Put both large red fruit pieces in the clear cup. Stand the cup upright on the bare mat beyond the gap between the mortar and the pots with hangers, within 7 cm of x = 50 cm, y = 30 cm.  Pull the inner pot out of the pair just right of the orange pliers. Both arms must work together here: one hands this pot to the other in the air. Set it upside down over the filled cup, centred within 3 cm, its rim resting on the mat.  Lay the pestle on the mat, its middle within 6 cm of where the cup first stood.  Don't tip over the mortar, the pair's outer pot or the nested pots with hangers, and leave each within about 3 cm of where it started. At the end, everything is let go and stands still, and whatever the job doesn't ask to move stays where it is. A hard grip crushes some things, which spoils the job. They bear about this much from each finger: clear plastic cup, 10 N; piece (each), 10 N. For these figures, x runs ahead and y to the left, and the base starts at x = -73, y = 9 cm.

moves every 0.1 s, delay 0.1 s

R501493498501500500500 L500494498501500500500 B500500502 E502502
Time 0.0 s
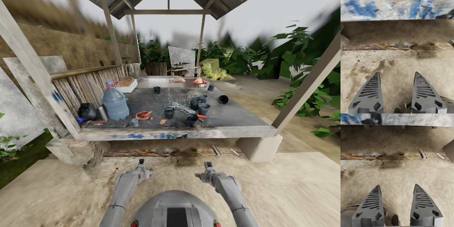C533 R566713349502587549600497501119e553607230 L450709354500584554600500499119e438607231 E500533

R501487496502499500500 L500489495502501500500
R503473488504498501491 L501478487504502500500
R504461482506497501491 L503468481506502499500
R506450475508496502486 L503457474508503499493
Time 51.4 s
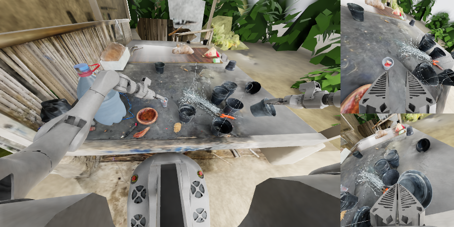C550 R676611373486572568595530488001e629560263 L486631398554569549583465457063e408569283 E495550

R491510455497508514499 L489496452494495485512e471507452
R481511451496505513499 L483494458495494486509
R468509447495500512500 L486495457495495485512
R460509443494497512499e506497449 L491495456494495484508
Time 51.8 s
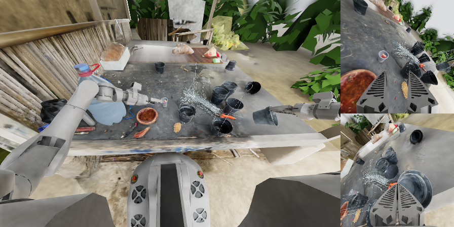C550 R673612357480571568586546478001e629562253 L482625381565558548575444465077e398573265 E495550

R454509440493495512500e509485439 L494494456494495483510e483498452
R457515434490495509500 L495494457494495483507e483494452
R456515433490494509500 L492493461494494484510
R455513433491494510500 L496492460493494483507
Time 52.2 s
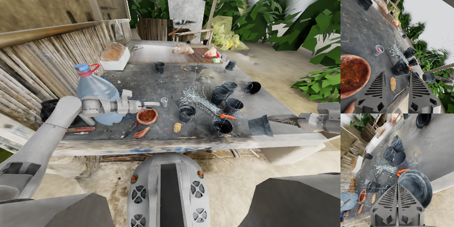C550 R655611336464570562579558480001e631559232 L480619366574544550561425475089e393574246 E495550

R453508437492494511500 L499492460493495481509
R452505441493494511500 L500491461493495480506
R450502451494495510500 L501490463493494480508
R448499459496495510500e492484463 L502489464493494479505
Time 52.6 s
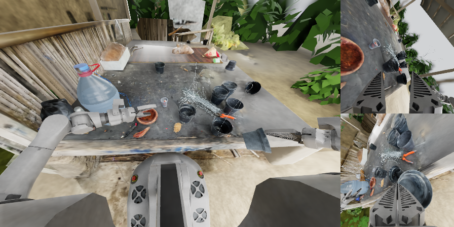C550 R633613312447568552570569482001e630553213 L478613350580526554538409486099e394576227 E495550

R448497469497496509500 L502489464493494479507e509501457
R447494479498496509500 L501488465493493479505e511500457
R443492490499496510500e493495483 L500490468494494482506
R441492496500497510500e494495485 L501491472494495484505
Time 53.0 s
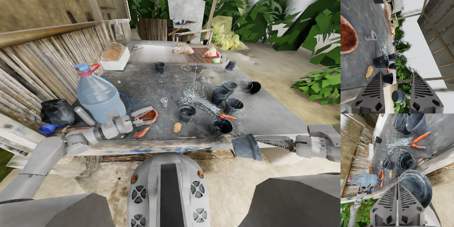C550 R611610304435560546561578484001e627550204 L479608337580508559512401496106e398577212 E495550

R441490507501498508500 L500492481496496488500
R440488514502498508500 L500495487498498492500
R439486518503498508500 L499496494499499496500
R439486519503498508500e504483498 L499499498
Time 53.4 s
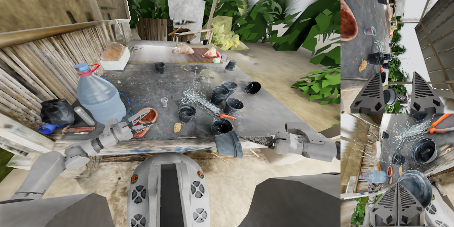C550 R589606308428552546552584487001e626549201 L479605332579500561500400500108e401577205 E495550

R438486519503498508500e507483502
R438488517502498508500
R437486518502497509500
R437485520503497509500
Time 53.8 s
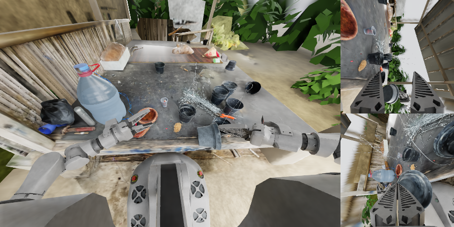C550 R564600315421541545542590491001e627546201 L479605332579500562500400500108e401577205 E495550

R437484521504498509500
R437482522504498509500
R437481523504498508500
R437481523504498508500
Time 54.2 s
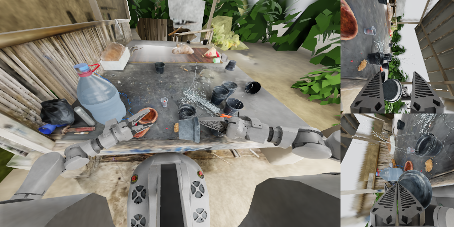C550 R536595323414528544529596496001e629550210 L479605332579500562500400501108e401577205 E495550

R443482520503498508500e505515532
R450483518503498507500e504514533
R467485516504499504500
R479488512503500503500
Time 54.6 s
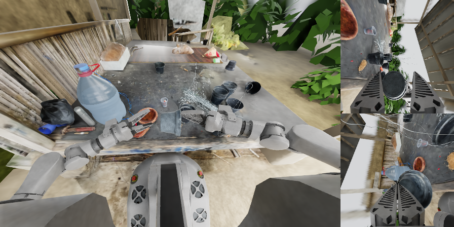C550 R518591328411519542521598499001e631554220 L479605332579500562500400501108e401577205 E495550

R490493506
R496495503
R499496502
R499497501
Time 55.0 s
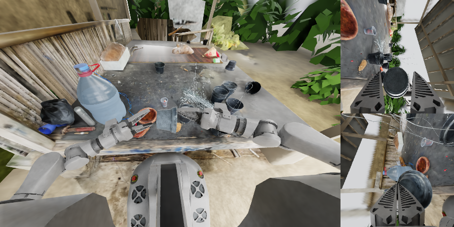C550 R514589330411517542519598500001e632555224 L479605332579500562500400501108e401577205 E495550

R499497501
R500497501
R500498501
hold
hold
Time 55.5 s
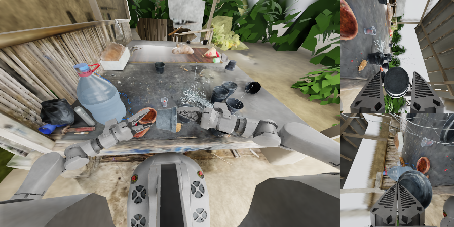C550 R514589331411516543518598500001e632555224 L479605332579500562500400501108e401577204 E495550

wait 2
L503500499500500500512
L505500499500500499512
L511501498501499498507
L515502498501499498500
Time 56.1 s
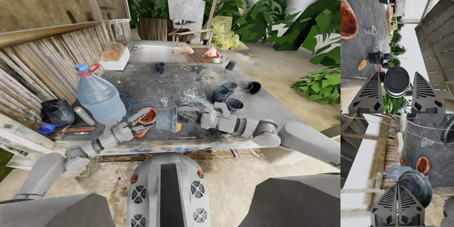C550 R514589331411516543518598500001e632555224 L480606331579500562499400501118e402578204 E495550

L517500498501499497500
L517500499
L516499500
L515498501
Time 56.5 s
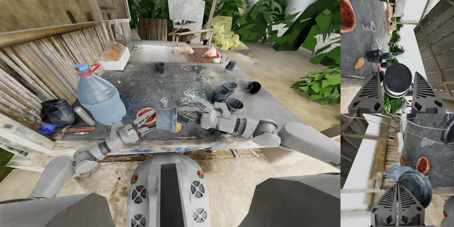C550 R514589331411516543518598500001e632555224 L486606330578497562496400500119e406581203 E495550

L513499501
L511499501
L507500501
L505500500
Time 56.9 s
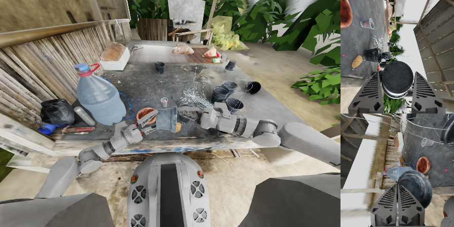C550 R514589331411516543518598500001e632555224 L491606330578497562495400500119e408582202 E495550

L503500500500500500495
L502500500500500500495
L501500501500500500494
L501499501500500500494
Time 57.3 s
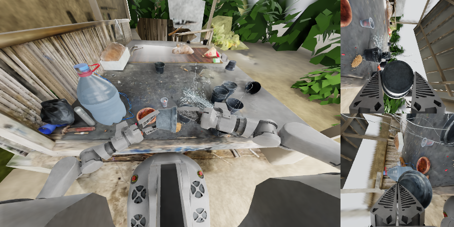C550 R514589331411516543518598500001e632555224 L492606330578497562495400500113e408582202 E495550

L501499501501500500494
L500500501501500500494
L500500501500500500494
L500500501500500500494
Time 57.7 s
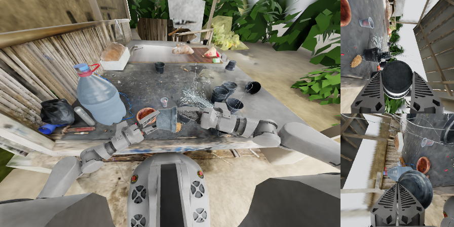C550 R514589331411516543518598500001e632555224 L492606330578496562495400500106e408582202 E495550

L500500500500500500495
L500500500500500500495
L500500500500500500507
R501500500500500500520 L499500500
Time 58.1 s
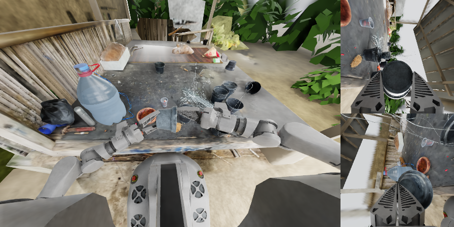C550 R514589331411516543518598500001e632555224 L492606331578496562495400500105e408582202 E495550

R502500500500500500520
R509500499500500500515 L499500500
R517500499 L498499500
R525503497 L496500503501500503500
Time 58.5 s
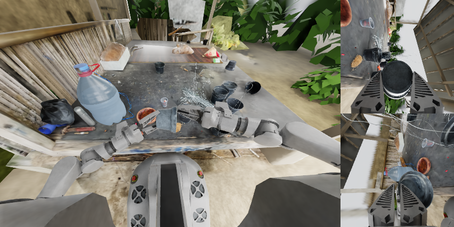C550 R516587331411516543518598501018e631555223 L492606331578497562495400500105e407582203 E495550

R530504496 L494500505502501506500
R528507490e493506482 L491502512503503513500
R524509485e492506480 L488503518504504519500
R522508484 L486501524506505523500
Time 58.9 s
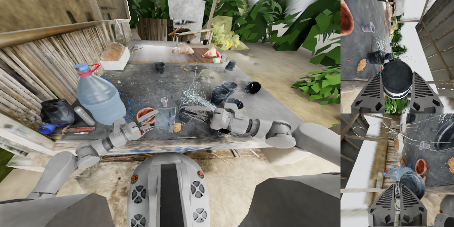C550 R526588329411515543517598501018e630556217 L488608334579505561508400498105e404580206 E495550

R521509483 L486501527506506526500
R517510482 L485501529507507528500
R515510484 L485501530507507529500
R511508488 L486504533507507529500
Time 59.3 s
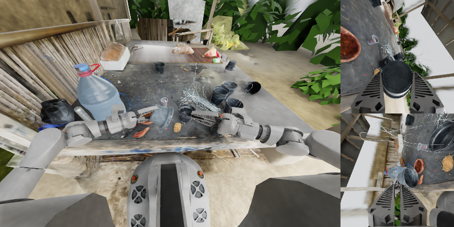C550 R533589323411515543517598501018e627556211 L482610345577530557543410489105e394575220 E495550

R508507492 L488504535507507529500
R505506495 L488505539508507529500
R503505497 L489505542508507529500
R502505497 L490506546508506529500
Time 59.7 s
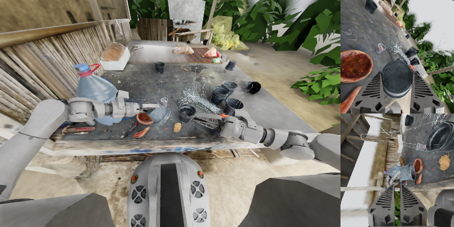C550 R535590321411515543517599501018e626556208 L478617359564557552575439476105e388566243 E495550

R502505497 L489504550509506529500
R501504498 L492503552509506528500
R501504498 L495502553509506528500
R501503498 L498501548508505525500
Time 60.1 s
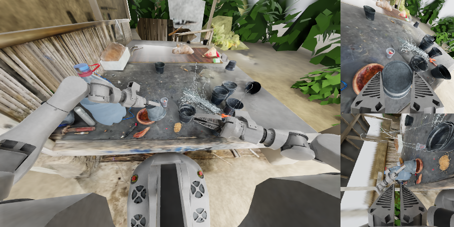C550 R535590321411515543517598501018e626556208 L475624374544573553589471466105e391561263 E495550

R501503499 L500499543507505521500e519481551
R501502500 L501499530505504514500e511478535
L496492525505501509500
L497494513503500504500
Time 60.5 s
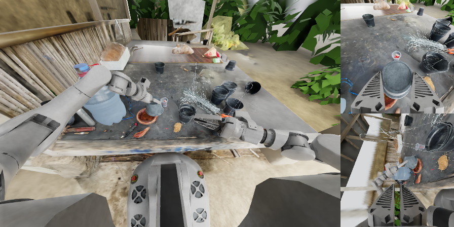C550 R536591321411516543518598500018e626556208 L474626389527578557591499459105e397557281 E495550

L500498504
hold
hold
hold
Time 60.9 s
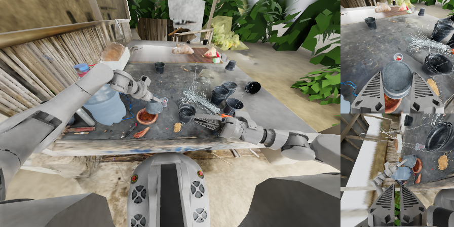C550 R536591321411516543518598500018e626556208 L474625390526577558591500459105e398556283 E495550

L502501502
L504501506
L509500515
L512500522e512485522
L517498529e517481529
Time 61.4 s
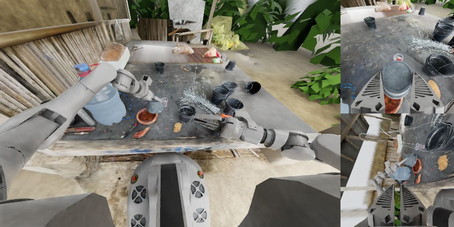C550 R536591321411516543518598500018e626556208 L477627393526578557591500458105e401555286 E495550

L517491539501499500500
L520492541
L523495538
L523496537
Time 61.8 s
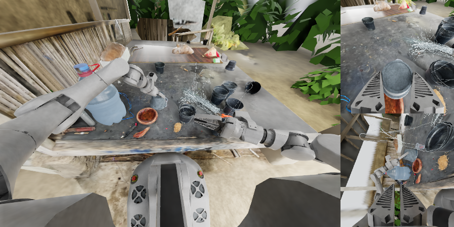C550 R536591321411516543518598500018e626556208 L483627407525579557591501459105e410549297 E495550

L523495538
L522497535
L520499533
L514508522e527487514
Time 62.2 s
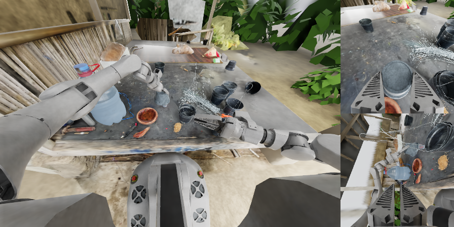C550 R536591321411516543518598500018e626556208 L490629420525579556591501459105e422544307 E495550

L509515512e518496508
L504521505
L502525502
L502529499
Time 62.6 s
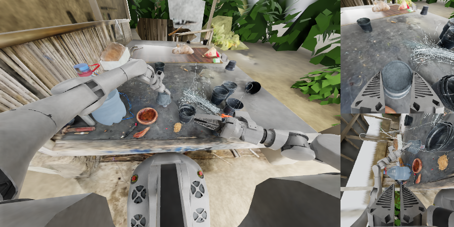C550 R536591321411516543518598500018e626556208 L492635425525578557591501459105e429542310 E495550

L502529500
L502526500
L501523499
L502517499
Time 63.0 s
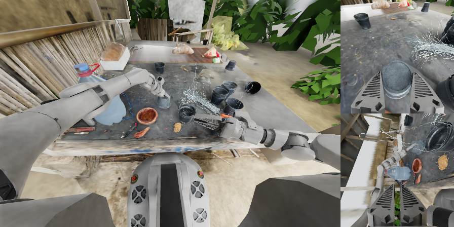C550 R536591321411516543518598500018e626556208 L492647425525578557591501459105e432546310 E495550

L502514499
L502509500
L501507500
L501504500
